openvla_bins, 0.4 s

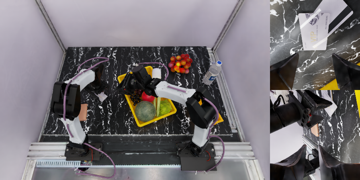R -93 -3 928, -76 -2 64, 56 48 68, 23. L -212 31 1049, -12 39 91, 63 -68 38, 68. Camera 963, -1 -50 -86

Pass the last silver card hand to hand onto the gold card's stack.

128 128 128 128 129 128 69 130 136 137 126 128 128 197
